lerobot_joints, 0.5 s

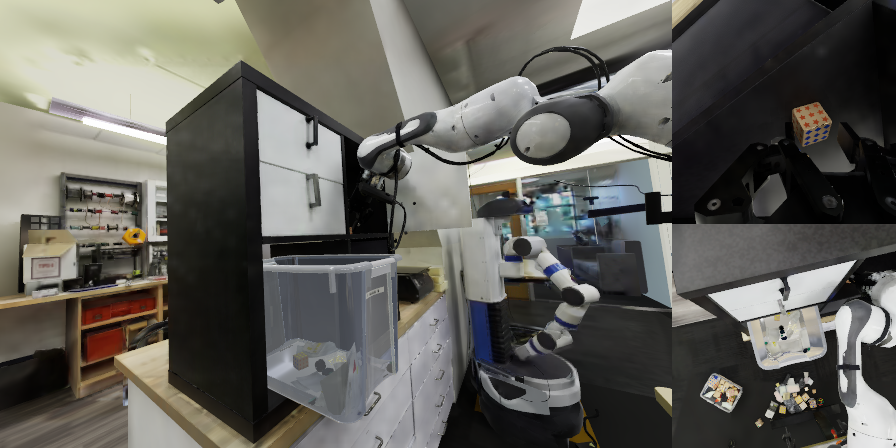R joints -8 46 -22 -49 33 124 6, 851 -248 429, 55 1 -83, 49 80 34, 47. Camera 382 513 379, 56 -82 7, -82 -57 -6
{"j1.pos": -7.7, "j2.pos": 46.4, "j3.pos": -22.2, "j4.pos": -49.1, "j5.pos": 33.0, "j6.pos": 123.6, "j7.pos": 6.2, "grip.pos": 54}

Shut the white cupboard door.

{"j1.pos": -7.6, "j2.pos": 45.6, "j3.pos": -22.1, "j4.pos": -49.9, "j5.pos": 32.9, "j6.pos": 123.0, "j7.pos": 6.1, "grip.pos": 54}
